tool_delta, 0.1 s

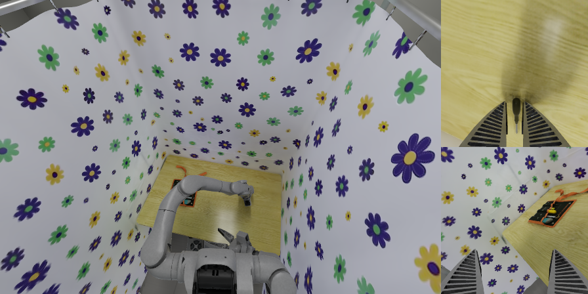R -50 1109 232, -86 30 42, 51 57 64, 119. L 196 1264 557, 23 92 32, -96 26 -5, 26. Camera 1293, -1 79 62, 100 1 0

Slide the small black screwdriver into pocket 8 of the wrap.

R500500500500500500500 L501502504500500500502
